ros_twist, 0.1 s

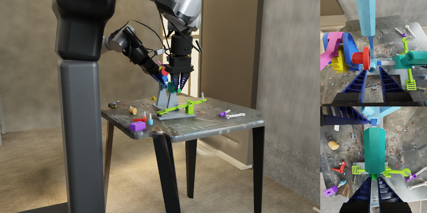R 355 -59 121, 2 26 -97, 100 -4 1, 16. L 344 88 132, 70 -3 -72, -4 -100 1, 35. Camera -218 -1180 325, 39 90 -22, 92 -40 0

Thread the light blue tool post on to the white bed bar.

right_twist: {linear: {x: -0.002, y: 0.029, z: 0.000}, angular: {x: 0.00, y: 0.00, z: 0.00}}
right_gripper: {position: 0.000}
left_twist: {linear: {x: 0.000, y: 0.000, z: 0.000}, angular: {x: 0.00, y: 0.00, z: 0.00}}
left_gripper: {position: 0.036}
